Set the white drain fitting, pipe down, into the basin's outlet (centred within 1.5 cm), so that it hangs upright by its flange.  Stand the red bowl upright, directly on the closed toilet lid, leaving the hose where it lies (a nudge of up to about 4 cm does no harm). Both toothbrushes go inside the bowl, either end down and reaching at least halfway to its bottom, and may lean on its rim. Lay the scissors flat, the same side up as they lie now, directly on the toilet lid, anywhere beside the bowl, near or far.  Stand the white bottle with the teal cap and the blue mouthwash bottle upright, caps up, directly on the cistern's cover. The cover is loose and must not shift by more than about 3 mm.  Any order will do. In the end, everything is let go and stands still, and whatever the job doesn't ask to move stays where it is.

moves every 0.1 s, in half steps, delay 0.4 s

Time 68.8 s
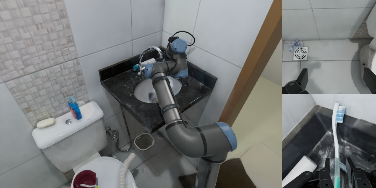C543 R541660511490569572593532482028 L355693296471588538580500560087

R499512513
R499506506499500502472
R500500502500500502472
R502500500500500500473
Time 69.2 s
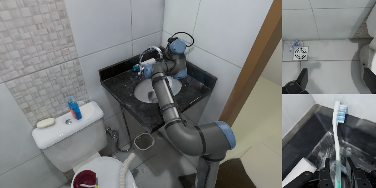C543 R540662513490569572593532482028 L355693296471588538580500560087

R502502501500500500488
R502502500500500500493
R500502500500500500493
R500502500500502500493
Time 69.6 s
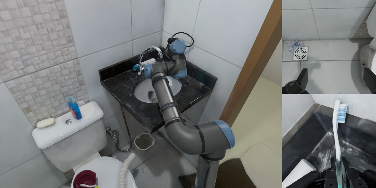C543 R540663514489569572593533482012 L355693296471588538580500560087

hold
hold
hold
hold
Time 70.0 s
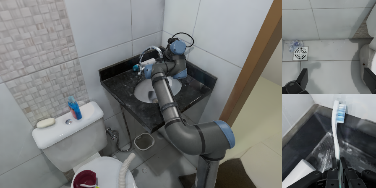C543 R540663514489569572593533483008 L355693296471588538580500560087

R501494496
R502486489
R500476484
R500470482
R500470484
R501474485
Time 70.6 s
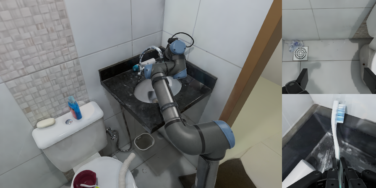C543 R540663514490569572593533482008 L355693296471588538580500560087

R500482492
R501490496
R500496498
hold
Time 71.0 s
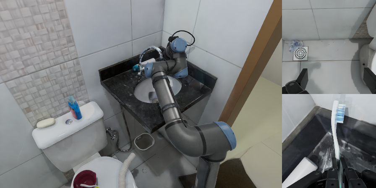C543 R541660511490569572593532481008 L355693296471588538580500560087

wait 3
R507424468507500503493
R525270387525502511493
R524284392523502511493
R539230333532502515493
R535294350523502511493
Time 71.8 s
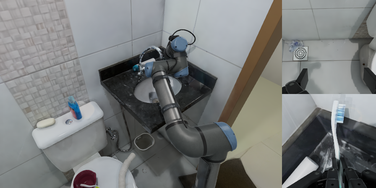C543 R541657510490569572593533482008 L355693296471588538580500560087

R530322370521502510493
R509454461505500503493
R500504502
hold
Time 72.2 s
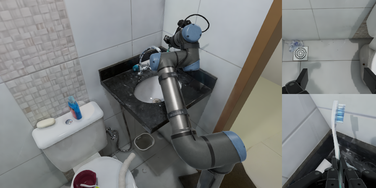C543 R545617488486556582590542487008 L355693296471588538580500560087

hold
hold
R489504496
R459514481499498502493
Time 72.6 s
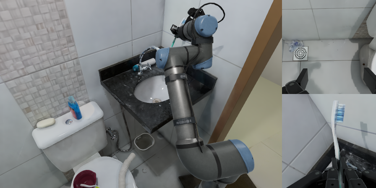C543 R548602477485551585589545489008 L355693296471588538580500560087

R412528457495494505493
R373542429492488508493
R346558402490486509493
R338574377488484509493
R340588358488484509493
R354600349487482507493
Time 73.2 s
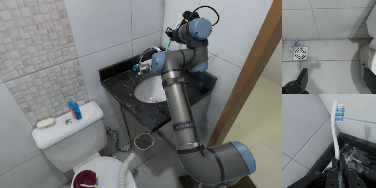C543 R538606473482552583588546490008 L355693296471588538580500560087

R370610345489482507493
R394612350491482506493
R415612362491484506493
R435606379493484504493
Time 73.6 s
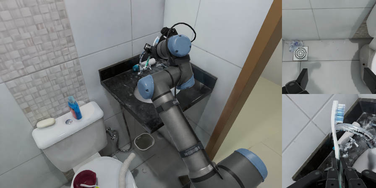C543 R513617454473556578587550494008 L355693296471588538580500560087

R453594402495486503493
R469574427497490503493
R481546455
R491520479
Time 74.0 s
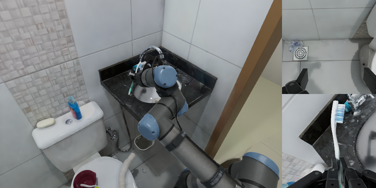C543 R493638427462560571585553500008 L355693296471588538580500560087

R497506495
hold
hold
hold
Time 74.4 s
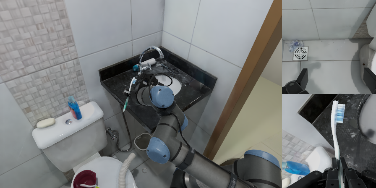C543 R486652413457561566584555504008 L355693296471588538580500560087

R482518502499498496493
R431570504496498484493
R362642499493500471493
R304714479496500456493
R362656481499500467493
R356680453507496461493
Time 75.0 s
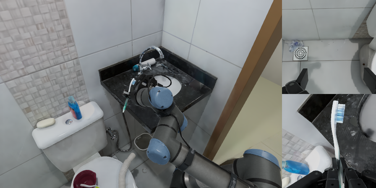C543 R484654413457562566585553504008 L355693296471588538580500560087

R349710422516492455493
R364692425515492460493
R389682409524488462493
R401686390533484464493
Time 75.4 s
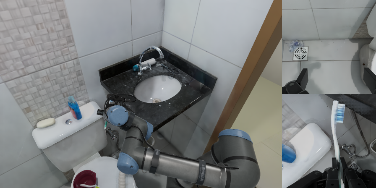C543 R457684410472571565594534504008 L355693296471588538580500560087

R413670397529484467493
R439640403531482474493
R456624406534478480493
R451644384540472476493
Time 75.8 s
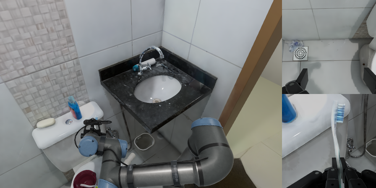C543 R434718396486568572599509512008 L355693296471588538580500560087

R475586426526480488493
R488536466511490495493
R498508492
hold
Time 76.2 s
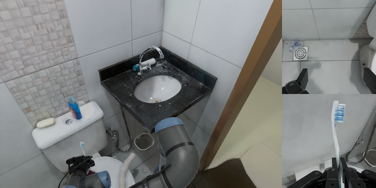C543 R421747376487553583596487524008 L355693296471588538580500560087

hold
hold
hold
R501508498
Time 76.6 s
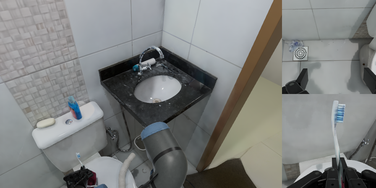C543 R419754370483547587594481529008 L355693296471588538580500560087

R503516495
R503526493
R504530493
R504532493
R504530493
R504530493
R504530491
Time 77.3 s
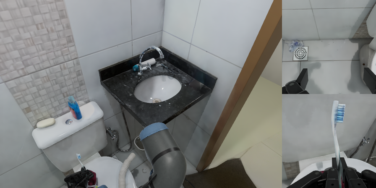C543 R419756369483547587594481529008 L355693296471588538580500560087

R504532491
R504530493
R505528495
R505524495
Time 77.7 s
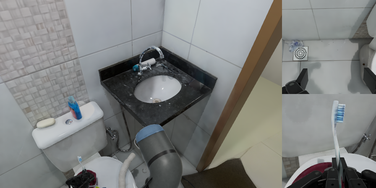C543 R420762368483547587594481529008 L355693296471588538580500560087

R503516495
R501508498
R500502498500502498517
R500502500500502498517
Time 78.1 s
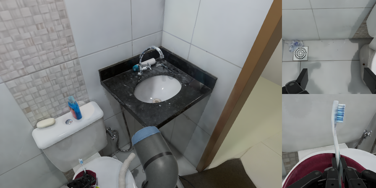C543 R421767367483547587594481529008 L355693296471588538580500560087

R500502500500500500517
R500502502500500500507
hold
hold
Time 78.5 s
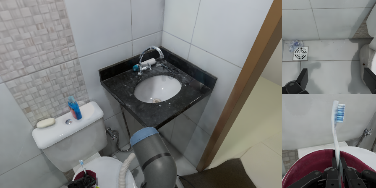C543 R421768366483547587594481529008 L355693296471588538580500560087

hold
hold
hold
hold
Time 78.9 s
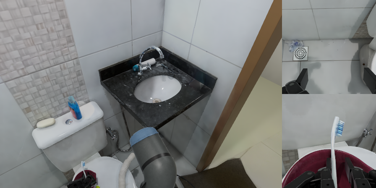C543 R421768366483547587594481529025 L355693296471588538580500560087

hold
R503496493
R503492487
R504488481
R501488479
R502490481
R499492488
R500492490
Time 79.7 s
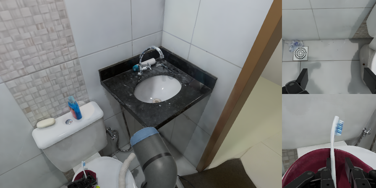C543 R422768366484547587594480528025 L355693296471588538580500560087

R499492488
R501492485
R500494490
R499496496
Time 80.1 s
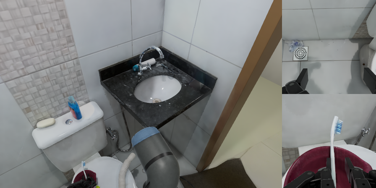C543 R422766363484547587594480528025 L355693296471588538580500560087

hold
hold
hold
hold
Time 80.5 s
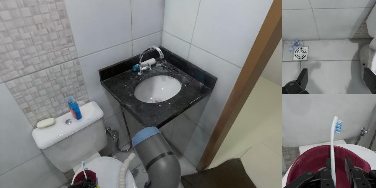C543 R422766361484547587594480528025 L355693296471588538580500560087

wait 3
R502492500
R504486501
R509478502
R511476504
R511474504500500500520
R511476504500500500520
R511480504500500500534
R509482504500500500521
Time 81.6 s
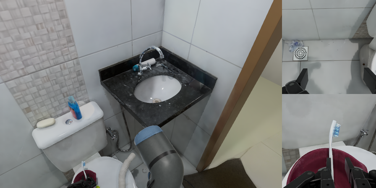C543 R423763361483547587594481528025 L355693296471588538580500560087

R507490503500500500514
R502496501
hold
hold
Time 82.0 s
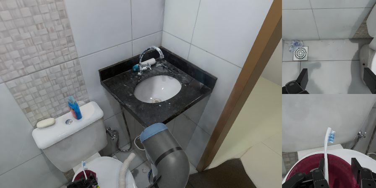C543 R424759362483547587594481529045 L355693296471588538580500560087

hold
R500500502
R501498506499500496500
R499492513498502492500
R498486519495502489500
R496478526493502485500
R497474533492500481500
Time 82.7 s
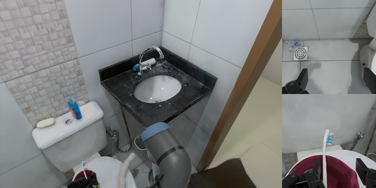C543 R425757362483547587594481529059 L355693296471588538580500560087

R496466538489502480500
R498462544489500478500
R499456549486500476500
R501452557484496475500
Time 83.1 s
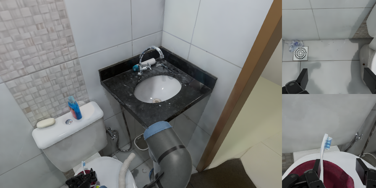C543 R425754365488551585592474529059 L355693296471588538580500560087

R502444561482496475500
R503438565482492473500
R506432569480492476500
R511428573480488476500
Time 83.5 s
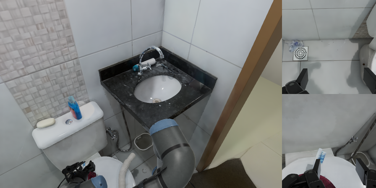C543 R424748373495558581588464531059 L355693296471588538580500560087

R516422576479488478500
R520416579479484480500
R525410581479482482500
R531408581480480484500
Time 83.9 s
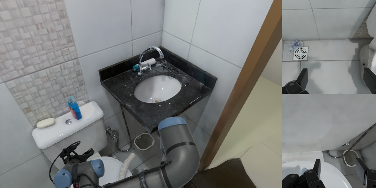C543 R424738384501566575581455539059 L355693296471588538580500560087

R537404580482478486500
R541402579483478488500
R546400576486476491500
R547402571488476493500
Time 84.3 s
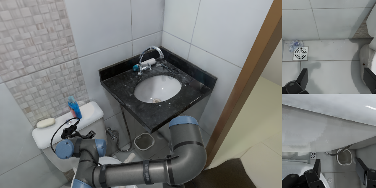C543 R428721399503576565569451554059 L355693296471588538580500560087

R552404566490474494500
R553406562492474494500
R556408557493476496500
R555412551495476497500
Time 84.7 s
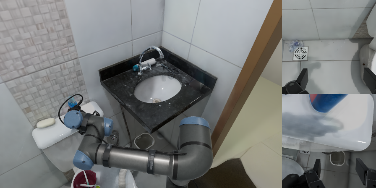C543 R435704413500582557557453568059 L355693296471588538580500560087

R554418545498478499500
R552426537500480498500
R546434532500484498500
R541444525502486500500
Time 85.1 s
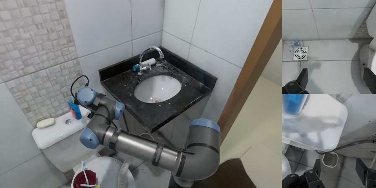C543 R445687424495585552543455578059 L355693296471588538580500560087

R533454519502488500500
R525468513502490500500
R514478509
R507492504
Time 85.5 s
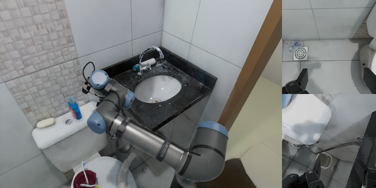C543 R453674431489585551533455583059 L355693296471588538580500560087

R502496501
hold
hold
hold
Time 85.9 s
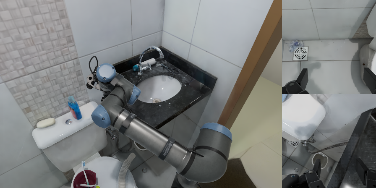C543 R457669433487585551528454584059 L355693296471588538580500560087

R503500503
R505498513501496496500
R509492529502490491500
R512488544503484487500
R518484560504480483500
R522484571506478480500
R529482582505474476500
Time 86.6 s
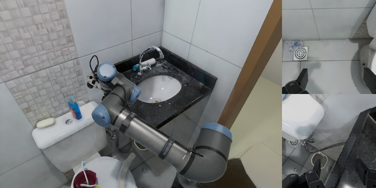C543 R458668435487585551526453584059 L355693296471588538580500560087

R537484590507472476500
R542484595506470472500
R547486598506470472500
R552486601503468470500
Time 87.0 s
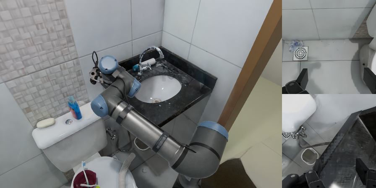C543 R461666446490585552510449585059 L355693296471588538580500560087

R558488600504468472500
R560490593502470473500
R559492587502474475500
R557496579502476475500
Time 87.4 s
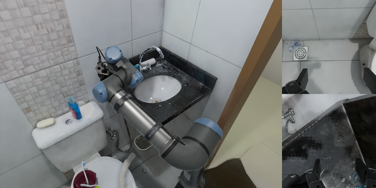C543 R469663463495584554485446583059 L355693296471588538580500560087

R553498568501478479500
R546496555502482483500
R536498541499486488500
R522500526500492492500
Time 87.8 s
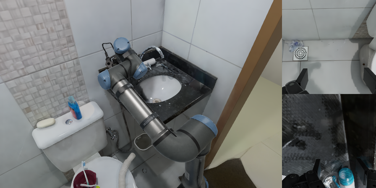C543 R480661479499584554462449577059 L355693296471588538580500560087

R511500512
hold
hold
hold
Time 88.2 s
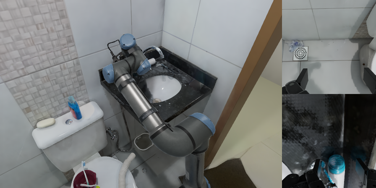C543 R488661489502584555449454572059 L355693296471588538580500560087

hold
R501506506500500500489
R500514510500500500489
R501522514498500500490
R499526515
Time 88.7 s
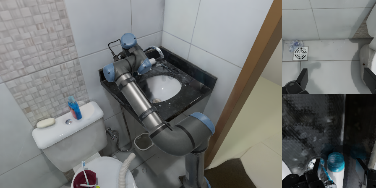C543 R488661489502584555448454572059 L355693296471588538580500560087

R501526514498500500494
R499524515500500500494
R501522512500500500494
R499520513
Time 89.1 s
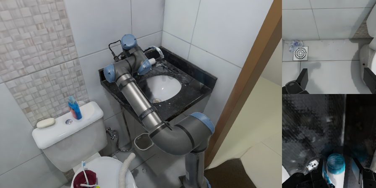C543 R489663491502584555448454572048 L355693296471588538580500560087

R500514508
R499510506
R499508504
R499508504
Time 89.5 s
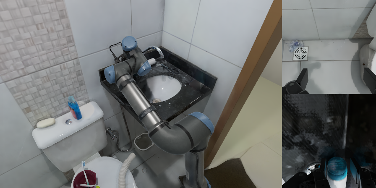C543 R489667494502584554448454572042 L355693296471588538580500560087

R499506502
R500504500
hold
hold
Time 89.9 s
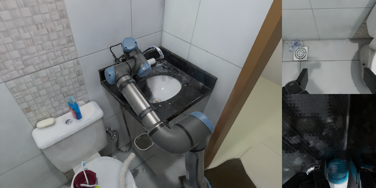C543 R489669495502584554448454572042 L355693296471588538580500560087

hold
hold
R500498500500500500460
R500498500500500500460
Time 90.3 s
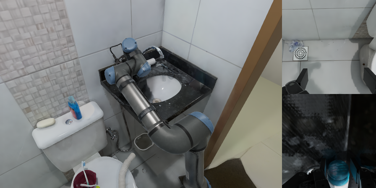C543 R489670495502584554448455572042 L355693296471588538580500560087

R500498500500500500460
R500502500500500500463
R500502500500500500463
R500502500500500500463
hold
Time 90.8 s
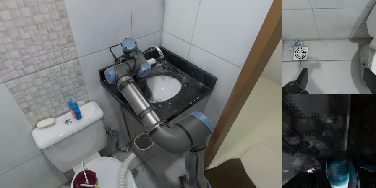C543 R489669495502584554448454572038 L355693296471588538580500560087

hold
hold
hold
R498490499
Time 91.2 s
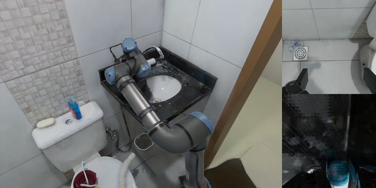C543 R489670495502584554448455572038 L355693296471588538580500560087

R493482496
R490472494
R486474493
R486472493
R486474493
R486474493
R486472493
R486474493
